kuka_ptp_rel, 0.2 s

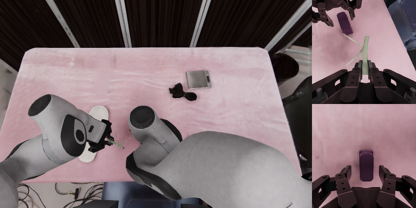R joints 4 13 30 -146 -16 157 92, 364 16 59, -1 0 -100, -100 -1 1, 53. L joints 5 -11 -11 -160 -35 140 86, 340 164 121, -10 -33 -94, -95 31 -1, 10. Camera 223 -26 854, 36 1 -93, 4 -100 0

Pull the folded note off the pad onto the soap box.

R: PTP_REL {A1 -2.21, A2 -3.46, A3 2.44, A4 -0.11, A5 14.19, A6 -1.19, A7 -17.73}
R: GRIP(46.8)
L: GRIP(0.0)
